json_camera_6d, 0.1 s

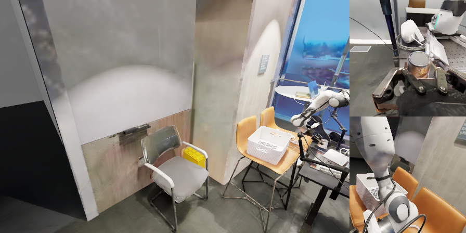R 1420 254 1658, 53 70 -48, -79 20 -58, 64. Camera 990, 0 -91 -42
{"arm": {"position": [1.420, 0.254, 1.658], "rotation": [0.313, -0.690, -0.653, -0.787, 0.196, -0.585], "gripper": 0.064}}

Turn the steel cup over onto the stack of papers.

{"arm": {"position": [1.402, 0.222, 1.639], "rotation": [0.505, -0.633, -0.587, -0.697, 0.101, -0.710], "gripper": 0.023}}
